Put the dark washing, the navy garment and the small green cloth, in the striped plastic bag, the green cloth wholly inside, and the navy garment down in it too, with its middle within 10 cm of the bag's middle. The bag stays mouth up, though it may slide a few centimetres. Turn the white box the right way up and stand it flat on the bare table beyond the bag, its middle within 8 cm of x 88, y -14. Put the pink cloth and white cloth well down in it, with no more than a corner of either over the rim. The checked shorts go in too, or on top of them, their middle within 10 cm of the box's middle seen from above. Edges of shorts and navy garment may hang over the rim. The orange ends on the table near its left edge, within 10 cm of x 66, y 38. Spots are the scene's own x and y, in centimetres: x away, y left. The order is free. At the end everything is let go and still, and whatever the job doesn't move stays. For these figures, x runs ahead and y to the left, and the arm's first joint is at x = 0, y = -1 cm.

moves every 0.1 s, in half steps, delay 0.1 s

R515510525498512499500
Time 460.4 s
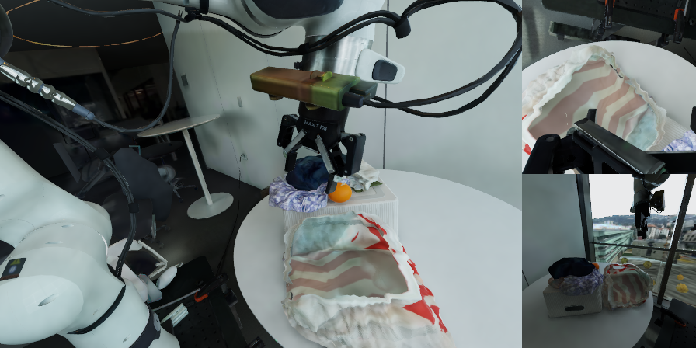C523 R509546336472596506439478576088e413463309

R528518551495526495500
R532522558495528495500
R538526573494534493500
R543528580494538493500
R538522569497534495500
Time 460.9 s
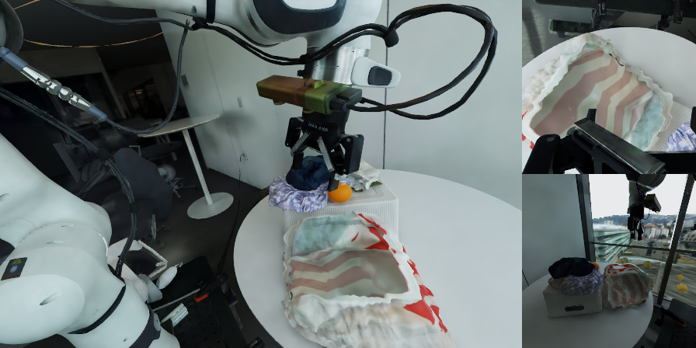C523 R514549344476597506451483586088e415463311

R541522572497536495500
R547522577494540493500
R542518568497536495500
R544522575495538495500
R547524579495540495500
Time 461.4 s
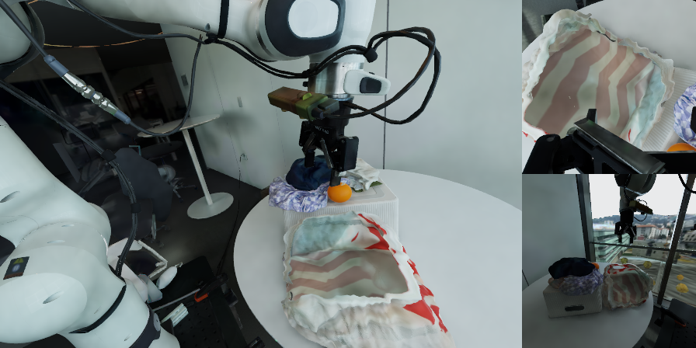C523 R520554355481598507468488594088e420464315

R543520569497536495500
R546522575497536495500
R549524578494540493500
R543520569497536495500
R544522573495536495500
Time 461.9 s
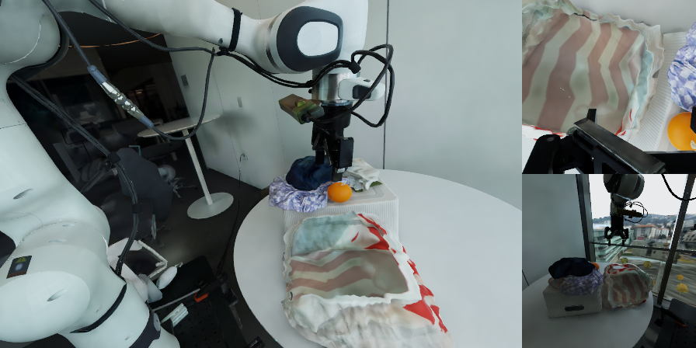C523 R527558367487599506489492599088e426465320

R547524577495540495500
R544520567495534495500
R547524570495536495500
R550526574492538494500
R546522565492534494500
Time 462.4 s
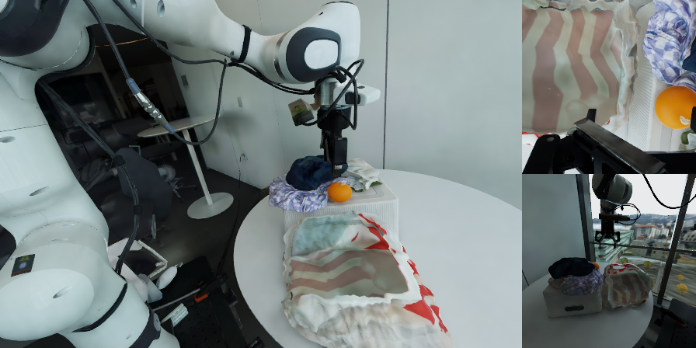C523 R533563380492599506510495599088e433468326

R549524568492536494500
R548524564492534494500
R549522560492534494500
R538516542492524494500
R534514537493520496500
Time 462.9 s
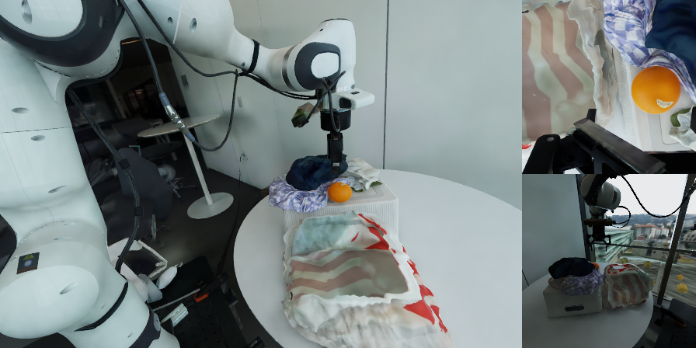C523 R540567392496600504530497595088e439471333

R531512531493518496500
R528510530495518495500
R525510526495516495500
R523508523495514495500
R520508522495512497500
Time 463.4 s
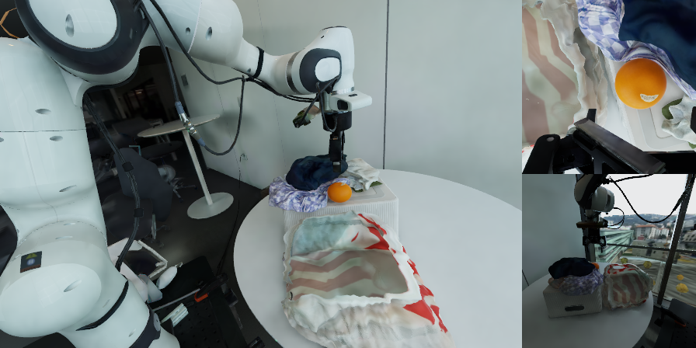C523 R543569397498600502540499592088e443474337

R520506520495512497500
R519506518495510497500
R519506516495510497500
R513506511495508497500
R510504508496506499500
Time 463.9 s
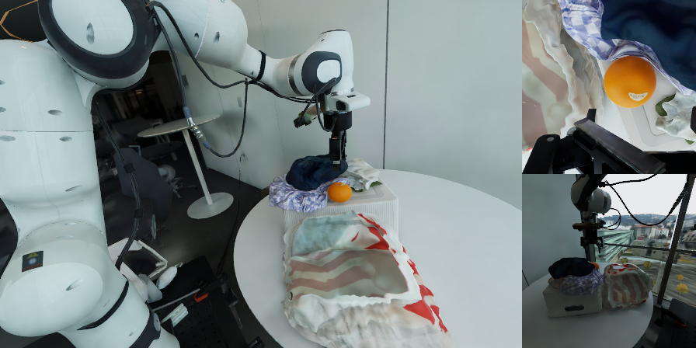C523 R546570401499600501546499589088e445476339

R509502502
R508500500
R506500498
R506500498
R503500497
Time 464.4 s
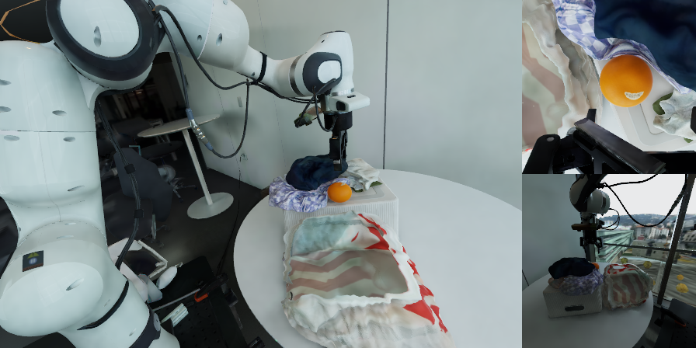C523 R546570402500600501547499589088e446477340

hold
hold
hold
hold
hold
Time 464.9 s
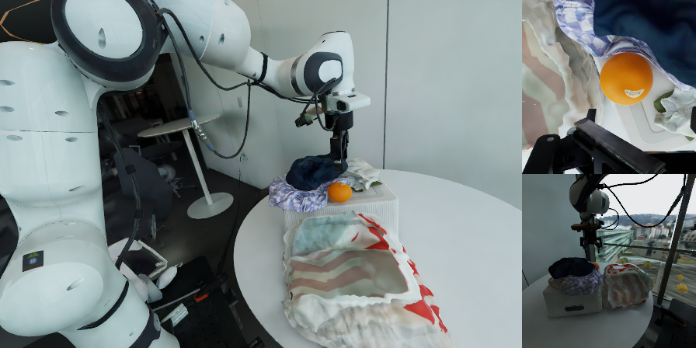C523 R547570401500600500547500588088e446477340

hold
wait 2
R494520500500512494500
R489538499503526487500
R484556500503536481500
R476568496505540478500
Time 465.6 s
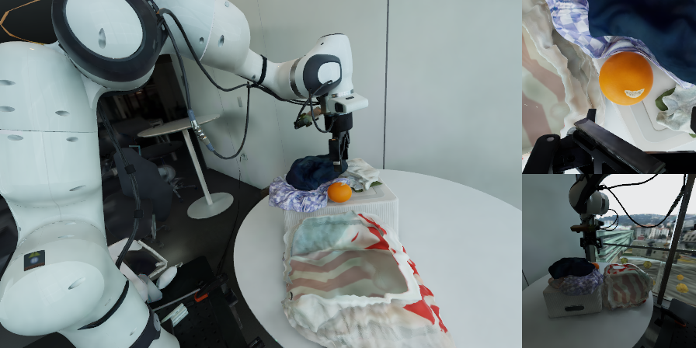C523 R547573402502600499554500584088e446477341

R473568492505536480500
R472562489506532482500
R478554487505520488500
R484546488504512493500
R491538490505506495500
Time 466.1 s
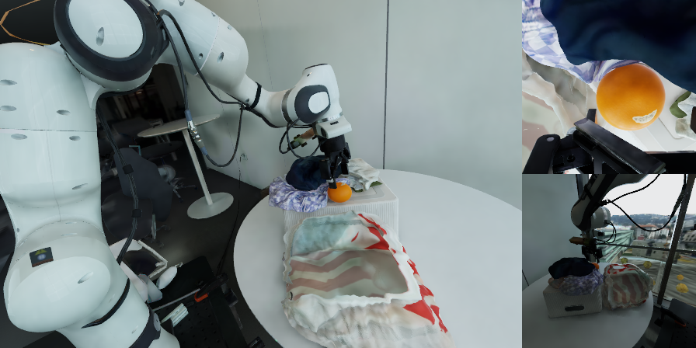C523 R545586402511599498569494572088e444477342

R496526493505502495500
R499526496505500495500
R498526499
R498526499
R499526498
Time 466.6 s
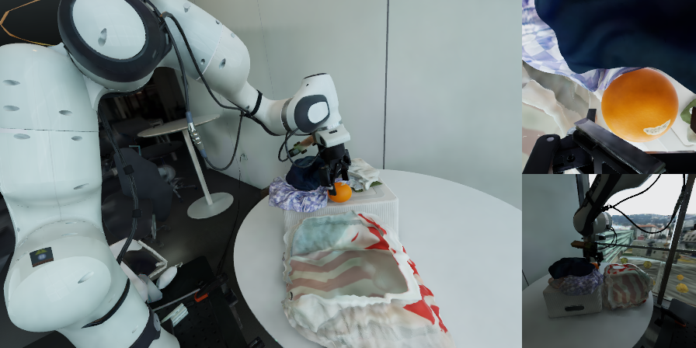C523 R545591401512599498570493571088e445477343

R499524498
R499524498
R499520498
R498516499
R498510499
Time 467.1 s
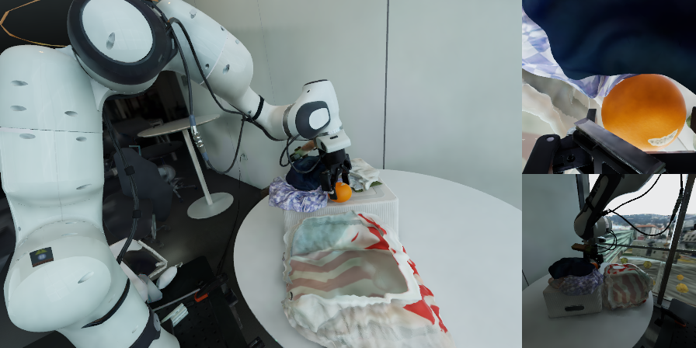C523 R545594401512599498570493571088e446478344

R498506499
R498504499
R498504499
R495504497
R493500498
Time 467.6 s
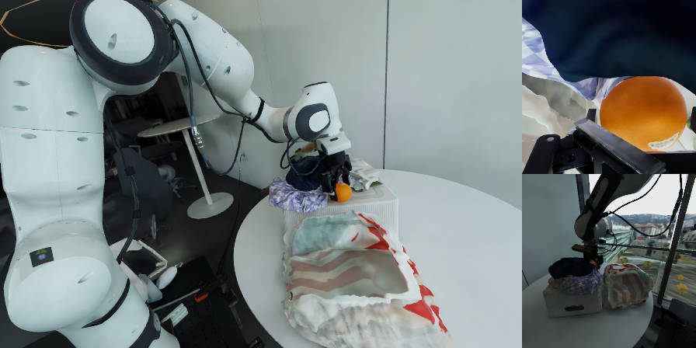C523 R546596401514599499570491571088e446479344

R493496498
R495494497
R496492499
R496494499
R496496501
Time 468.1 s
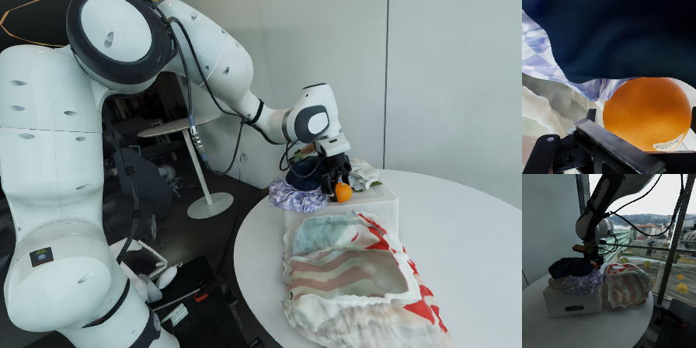C523 R545596401514599499570491571088e446478344

hold
hold
R499502502
R499502502
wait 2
R502502501499500502460
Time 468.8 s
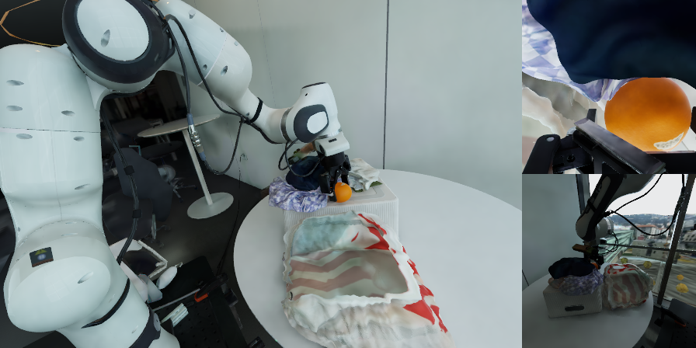C523 R545595401514599500570490571088e445478343

R502502501498500501460
R502502499498500501460
R502502499498500501460
R502502499498500501460
R502502499498500501460
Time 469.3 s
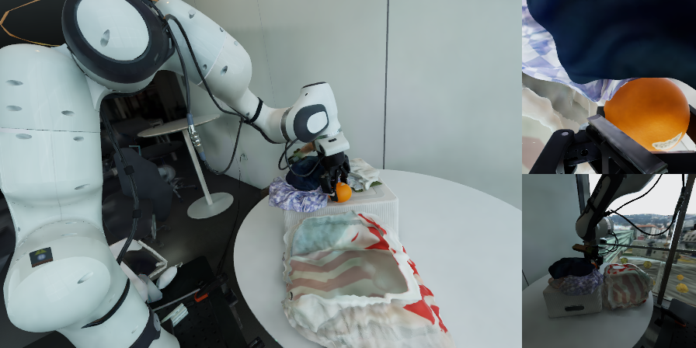C523 R545595401514599500570490571073e445478343

R502502499498500501460
hold
hold
hold
hold
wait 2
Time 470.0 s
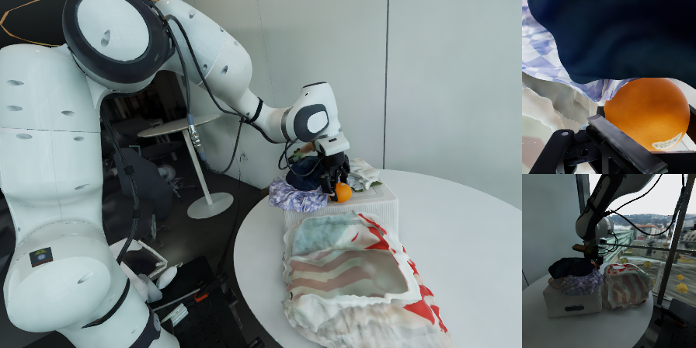C523 R545595401513599499570491571073e446478343

hold
hold
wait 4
R496454501
R490408503
R482362501
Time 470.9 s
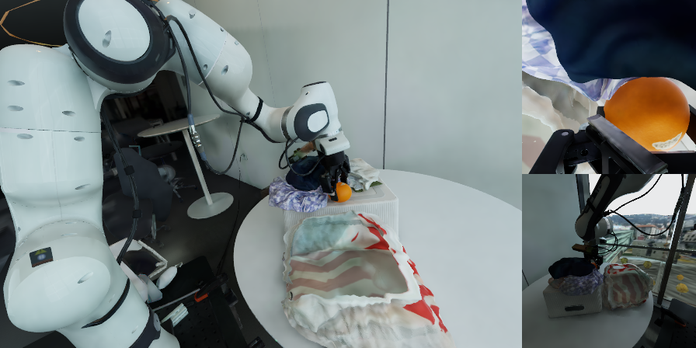C523 R545593401513599499570492571073e444477342

R475330498
R473362492
R468370498
R465378501
R460388523500498500490
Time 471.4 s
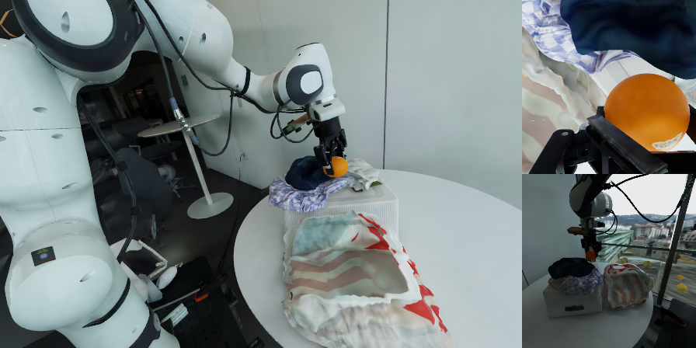C523 R543571402514599499569491571073e439473338

R455392543502494499490
R453416564502488499490
R450440577502484499490
R455460574501484502490
R459476575501482502490
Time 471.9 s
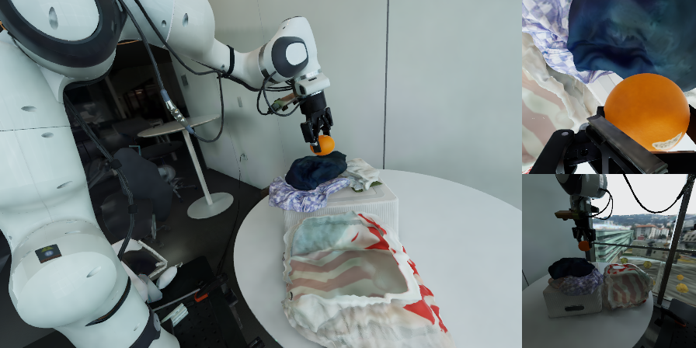C523 R536556413514599500565491576073e435471337

R465486579500482500490
R468492585500480500490
R476494568500484500490
R476492568500484500490
R475490573500482500490
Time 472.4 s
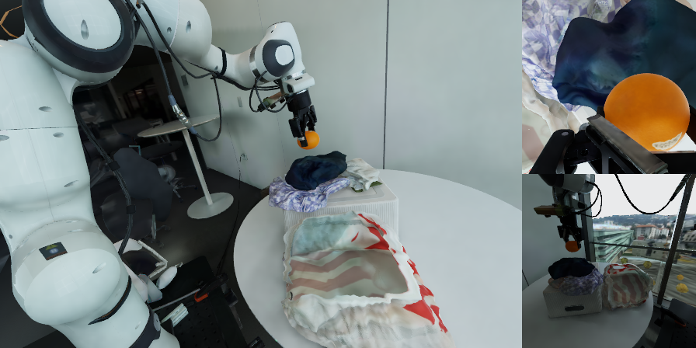C523 R529554427514599502557491581073e435472342

R472490582500480500490
R476490566500482500490
R475490571498482501490
R476490574498482501490
R472488584500480500490
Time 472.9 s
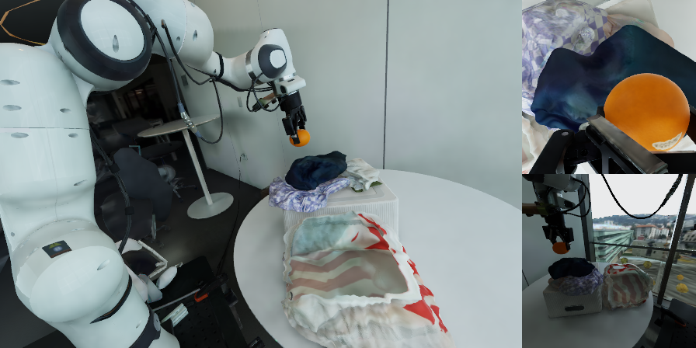C523 R524555440514599503550491586073e436476347

R479490570501482502490
R477490572501482502490
R476490576500480500490
R473488588500478500490
R477488572500482500490
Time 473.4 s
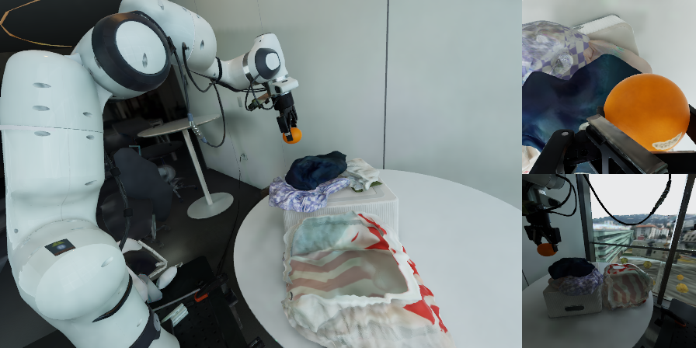C523 R519555454513599504541491591073e438480354

R476490574500482500490
R477490578500482500490
R473488588500480500490
R480488573500482500490
R479494578500480500490
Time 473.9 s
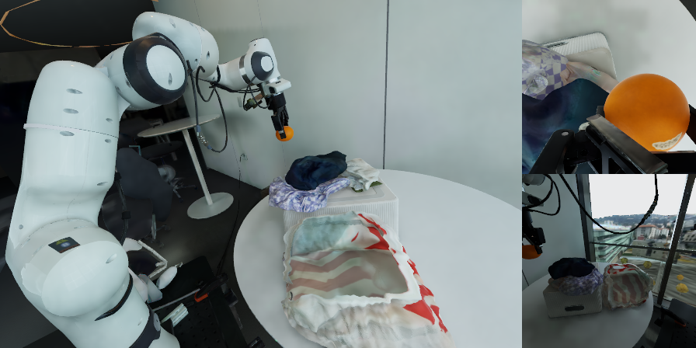C523 R513555468513599505532491594073e440487363

R480498582502478501490
R478500584502478501490
R478518584502480499490
R482536581504480499490
R488536565504484499490
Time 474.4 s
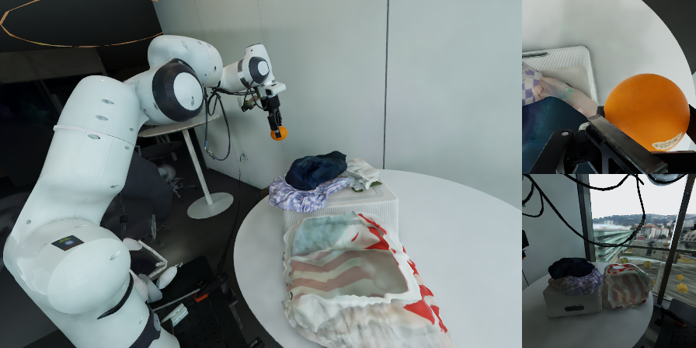C523 R508557481512599506522491597073e442497371

R496550547502488499490
R505560534502492499490
R507566527502494499490
R508574525504494499490
R510580522506496498490
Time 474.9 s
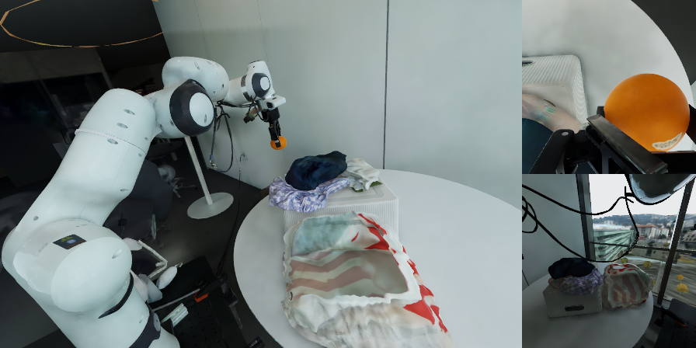C523 R506572488511599505519493598073e443507378

R509582518506496498490
R507560511504496499490
R508562506
R507564504
R509574504506498498490
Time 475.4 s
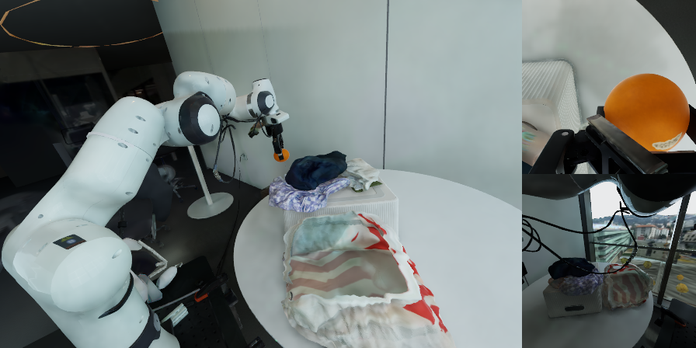C523 R507587490510599505518493598073e444512380

R507560502
R507564502
R507566502
R507574504
R507558504
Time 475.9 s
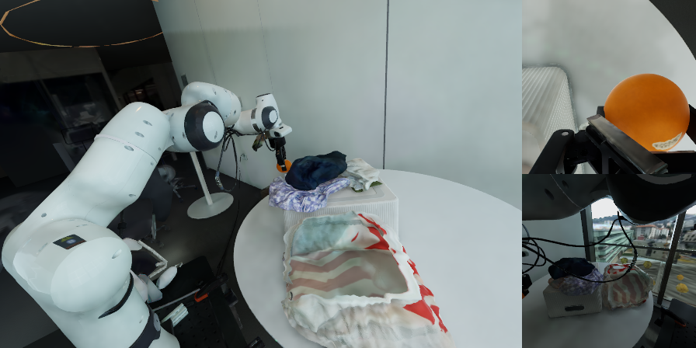C523 R508601491511599505518493598073e445517381

R507564504
R508566506
R508574508
R508558508
R509558510
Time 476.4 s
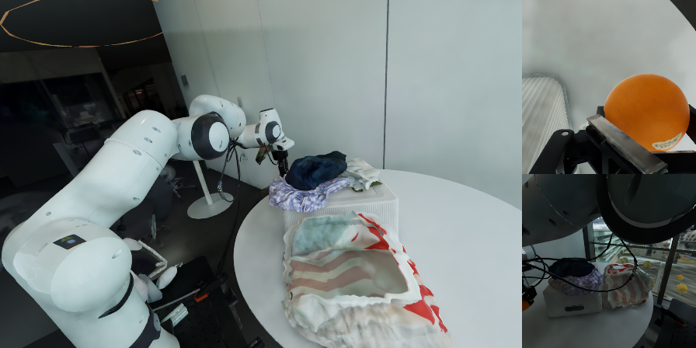C523 R509617490511599505517493598073e447523383

R510552514
R512546515506500498490
R512542515506500498490
R511528518506500498490
R511520518508500498490
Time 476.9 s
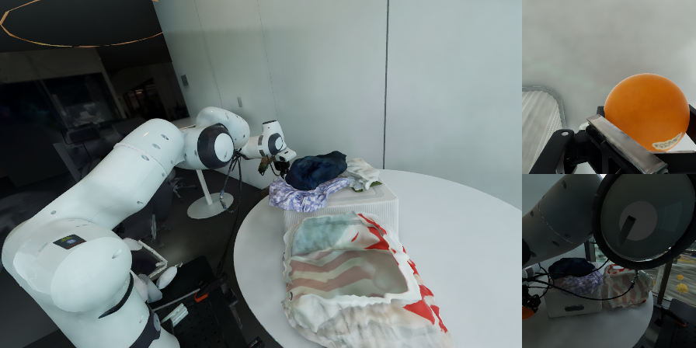C523 R509629490511599504517494598073e447530385

R509514518508500498490
R508510516508500498490
R508508514506500498490
R508506514506500498490
R508506514506500498490
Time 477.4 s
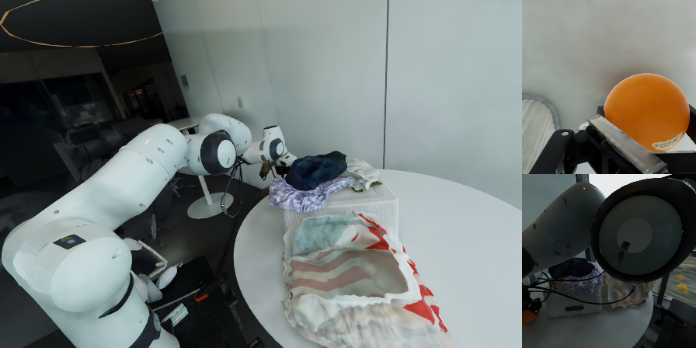C523 R510634490511599504517494598073e448534385

R505508513506500498490
R505506513
R505506511506500500515
R505504511506500500515
R504504509506500500515
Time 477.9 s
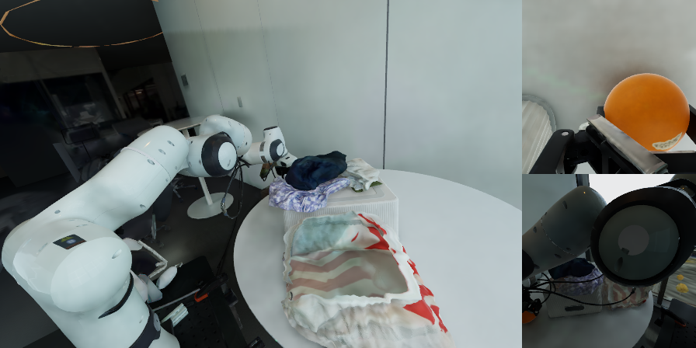C523 R510635491511599505517493598078e448536385

R505502511506500500510
R505496511
R504492509
R502492508
R501494504
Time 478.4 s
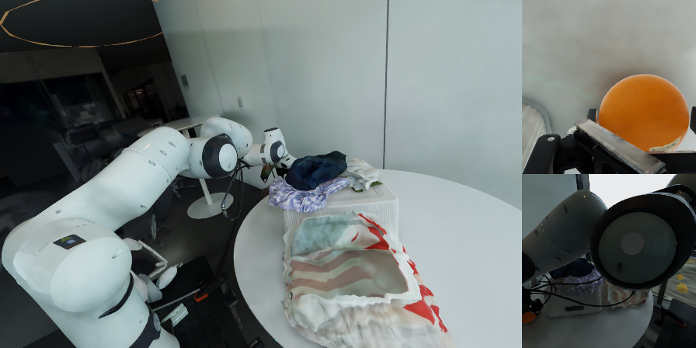C523 R510636492512599507517491598087e448537385

R498496501
hold
hold
hold
hold
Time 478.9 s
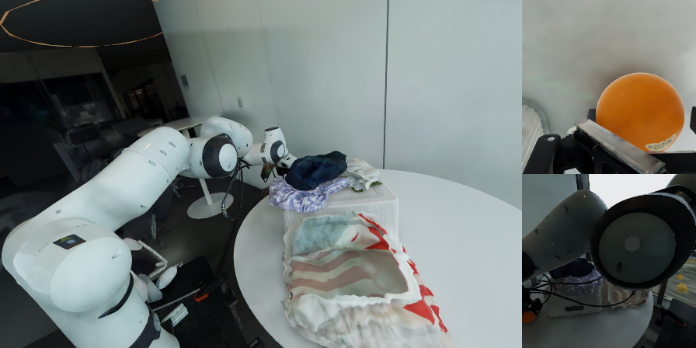C523 R511635492511599508517490598087e448536385

hold
hold
R494452493
R487404491
R482360486
R474334478
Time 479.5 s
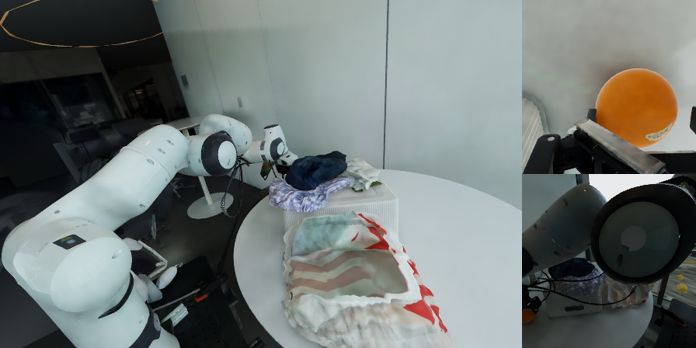C523 R511630493512599509517489598087e448533385

R464328466492500502500
R460332459490500503500
R460340457490500503500
R462344456492500502500
R466348457492500502500
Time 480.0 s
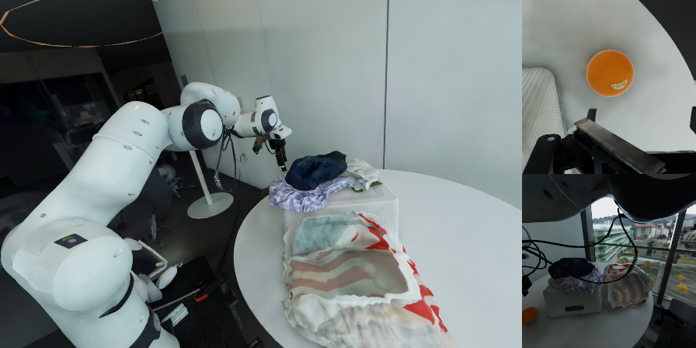C523 R508598493513599510516488598087e444514381

R466348457493500504500
R473356453493502504500
R481364449492502502500
R497382439492490502500
R509398430490480503500
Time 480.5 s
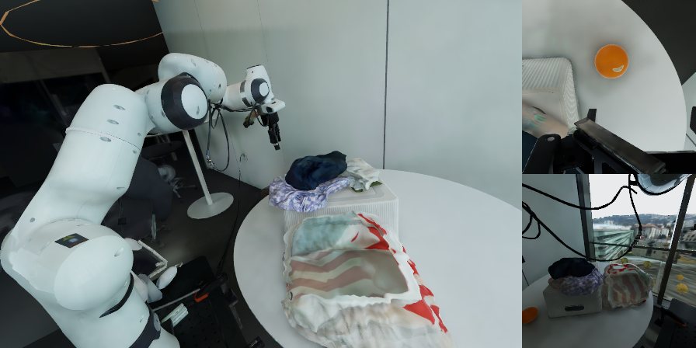C523 R505570488512599510516489598087e441501375

R520424418491470504500
R530444409489464505500
R526464417491466506500
R525472415491466506500
R523476415491464506500
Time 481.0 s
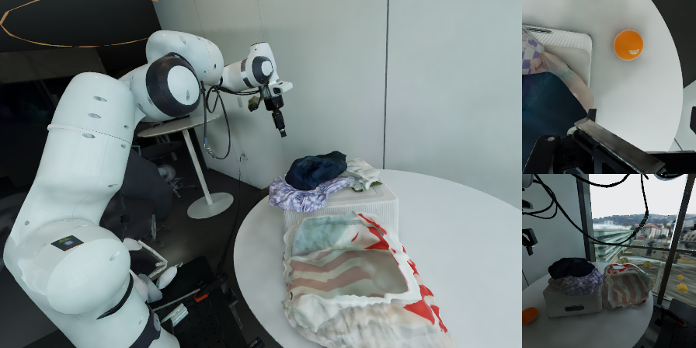C523 R513556475510599508495492600087e442493367

R520478418491466506500
R521476414491464506500
R524474411491462506500
R522476416491464506500
R525474413491464506500
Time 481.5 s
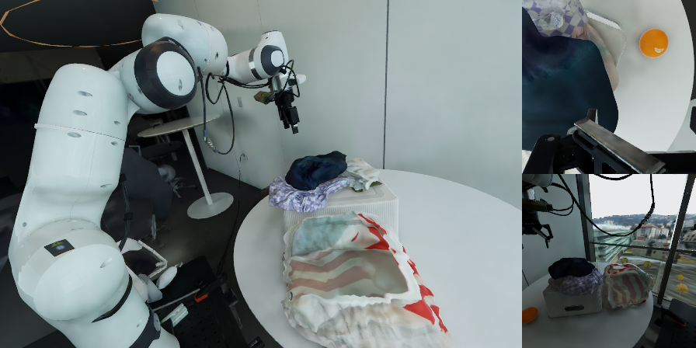C523 R520552463507600507474495596087e444488362

R525474413491462506500
R523476420493464506500
R526474419493464506500
R524474419493464506500
R524474424493466504500
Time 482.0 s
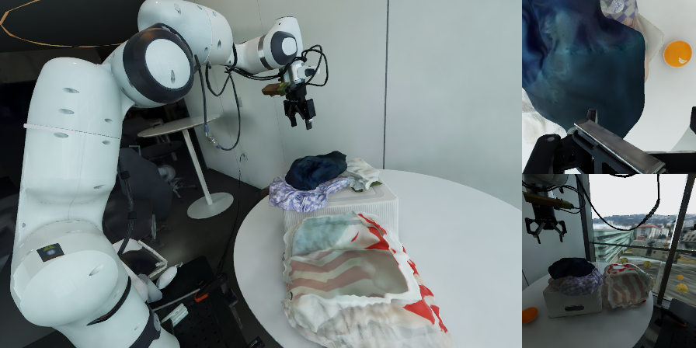C523 R529547448503600504450498587087e447485356

R512480443493476504500
R506484453495480503500
R504486460495482503500
R505486462495482503500
R505486462495486503500
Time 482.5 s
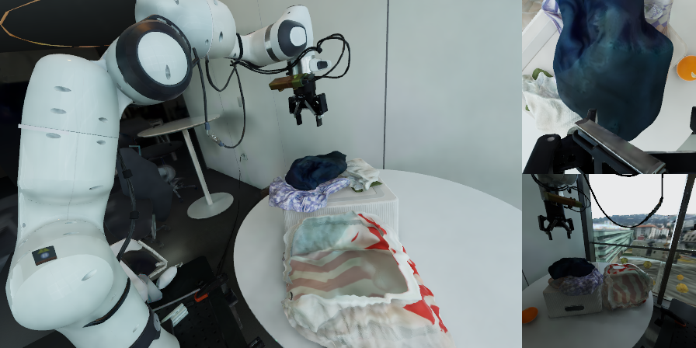C523 R533545440502600503439499579087e448484353

R504486466495488503500
R503486470497490503500
R502486475497492503500
R502486477497492503500
R502486477497492503500
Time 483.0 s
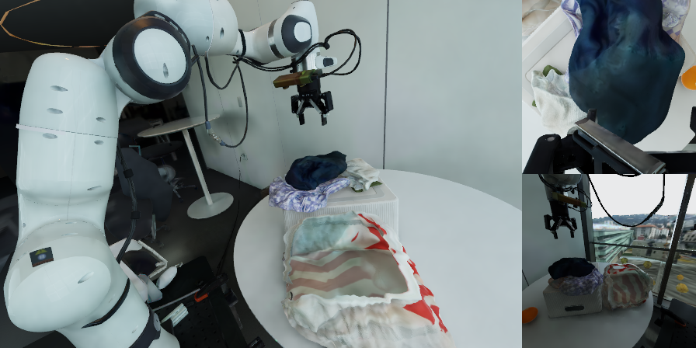C523 R536544436501600501433500574087e449484351

R501486479497494503500
R498486486
R497488490
R494488493
R495490495
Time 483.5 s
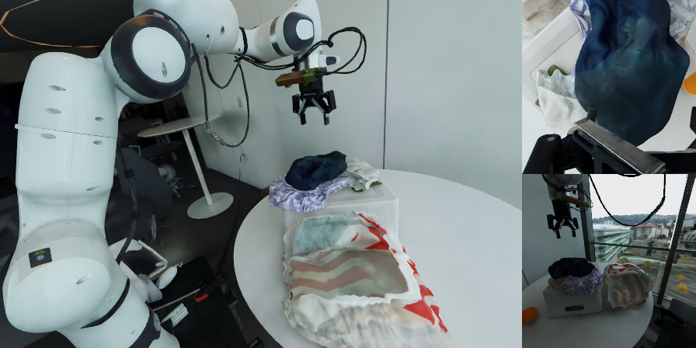C523 R537544433500600501430500572087e449484351

R497490495
R498490494
R501492496
R501496498
hold
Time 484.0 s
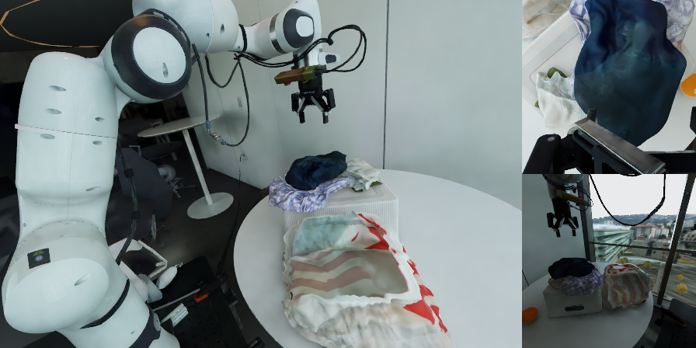C523 R536542433499600501430499572087e449484350

hold
R504504499
R504504499
R504504499
R502504499
hold
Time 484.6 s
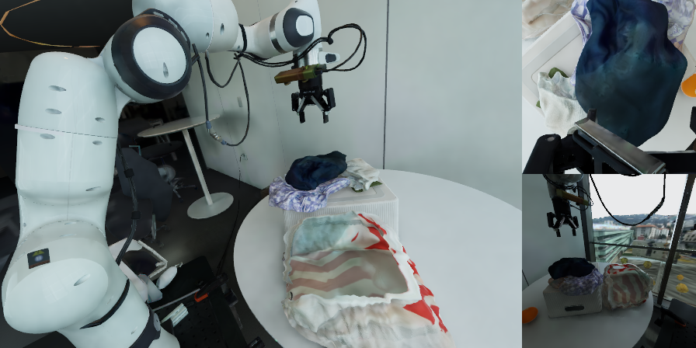C523 R536542433499600500430500572087e449484350

hold
hold
hold
hold
hold
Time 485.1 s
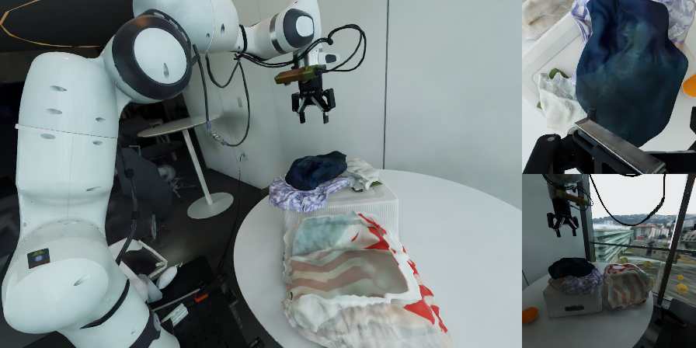C523 R536542433499600500431500572087e449484351

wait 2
R513526509
R525552516
R535574524
R540590527
R541596524
R536580520
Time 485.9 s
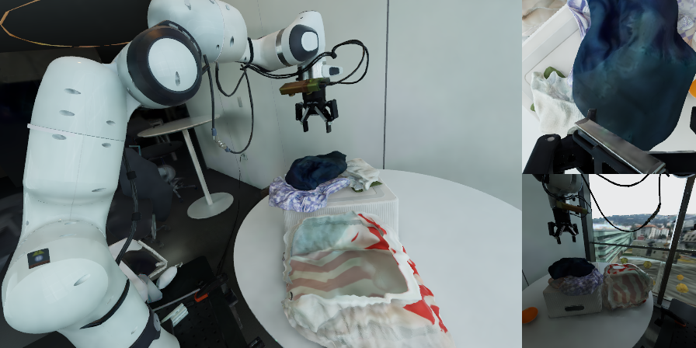C523 R539553435499600499431500572087e452487353

R528578511
R520578505
R513562501
R507566496
R505564495
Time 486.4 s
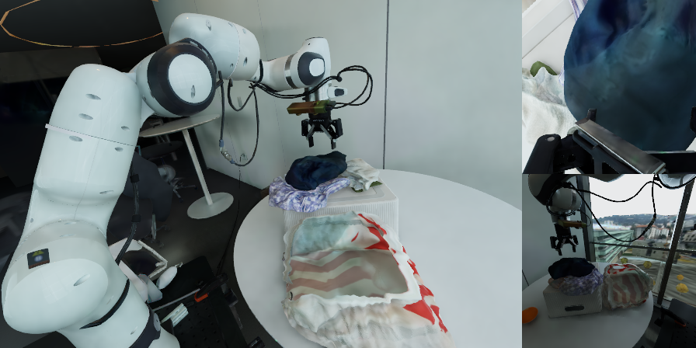C523 R542568438499600499431500572087e455492356

R504564493
R504546493
R504540493
R504532493
R504532493
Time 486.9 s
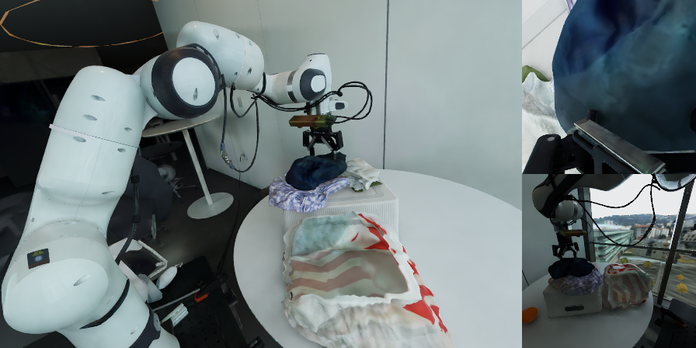C523 R542578438498600499431500572087e456493356

R504530493
R507526494
R507522494
R507520494
R507522494
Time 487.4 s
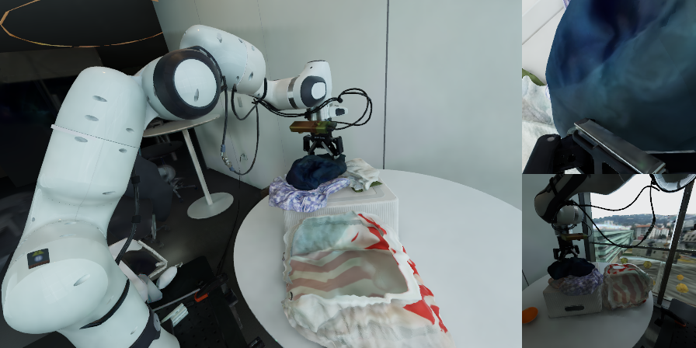C523 R542583438498600499431500572087e457494357

R505522495
R505518495
R505512495501500498460
R507506494501500498460
R507504494501500498460
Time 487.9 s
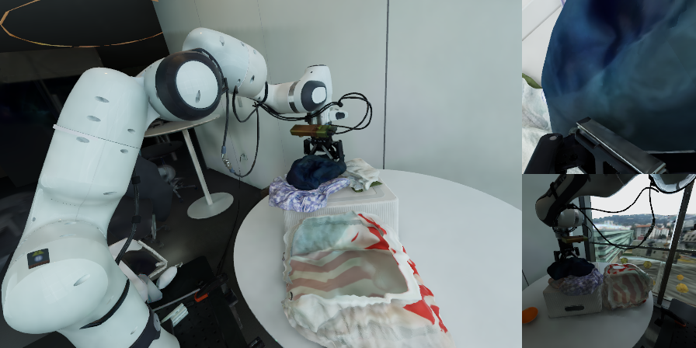C523 R542585438498600499431500572080e457495357

R505504495501500498460
R505504495501500498460
R503502495501498498460
R502502493501498498460
R498500494499498498460
